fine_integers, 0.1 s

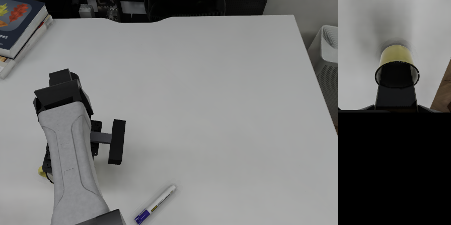R 408 238 152, -1 26 -96, -100 1 1, 74. Camera 147 -19 771, 52 -1 -86, 0 -100 1
40768,23760,15164,-20731,20950,2921,7369

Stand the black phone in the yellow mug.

40766,23785,15180,-20724,20924,2943,7400
